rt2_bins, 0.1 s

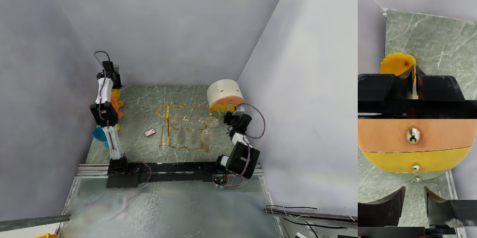R 337 -395 129, 95 3 -31, 2 -100 -2, 44. L 561 404 170, 62 13 -78, 16 -99 -4, 4. Camera -193 1 961, 52 -4 -85, -2 -100 4

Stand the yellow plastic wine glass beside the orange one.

0 134 128 129 128 127 129 144 128 128 126 128 128 128 255
